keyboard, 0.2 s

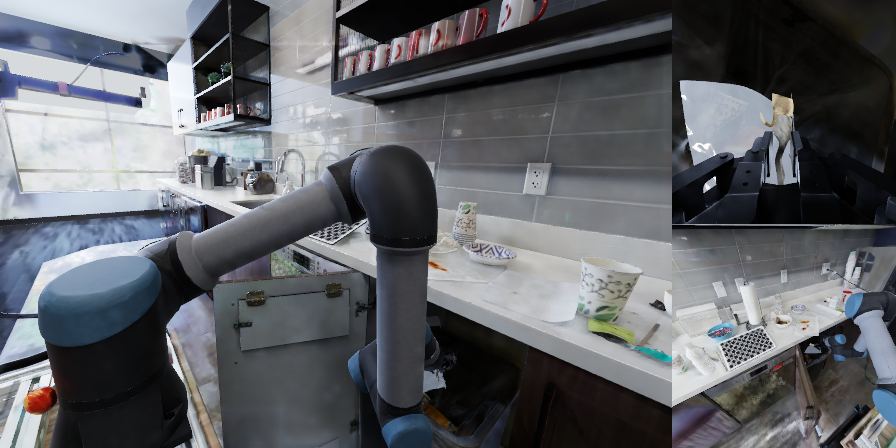R 294 543 651, 46 74 50, 89 -33 -32, 15. Camera 294, 1 22 98, 100 -3 0

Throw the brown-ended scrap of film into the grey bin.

> z25
